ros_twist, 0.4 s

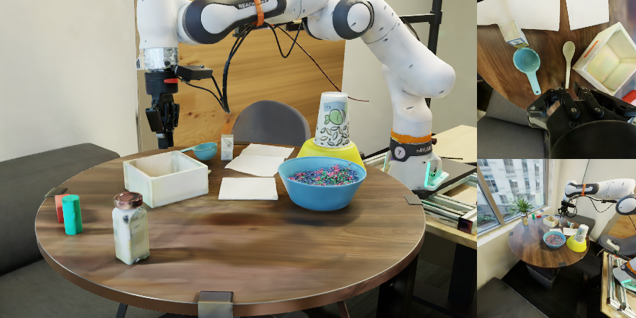R 742 -195 69, 6 15 -99, 84 53 13, 28. Camera 1388 808 431, -62 -71 -32, -75 66 0

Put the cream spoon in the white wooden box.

twist: {linear: {x: 0.001, y: 0.002, z: -0.001}, angular: {x: 0.00, y: 0.01, z: 0.00}}
gripper: {position: 0.028}
